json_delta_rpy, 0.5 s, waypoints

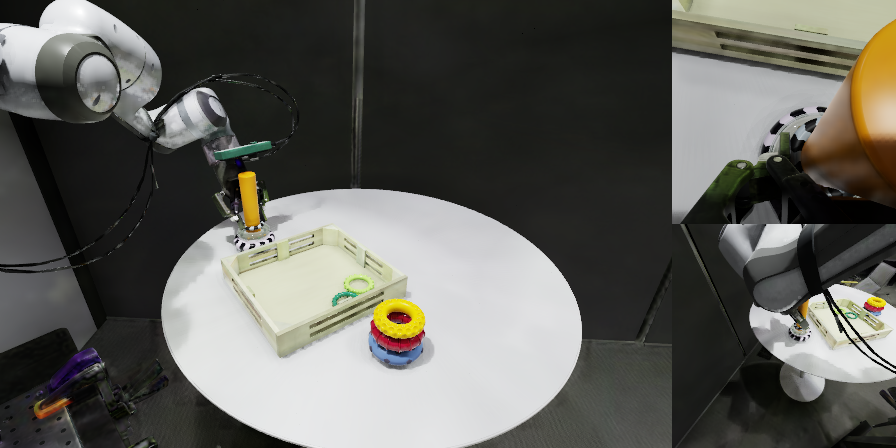R 624 273 66, -2 -58 -81, -100 0 2, 60. Camera 187 -489 531, 60 64 -48, 72 -69 0

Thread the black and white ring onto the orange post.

{"arm": {"position": {"x": 4.1, "y": 0.6, "z": -4.4}, "rotation": {"roll": 0.5, "pitch": -1.4, "yaw": 0.5}, "grip": 0.23}}
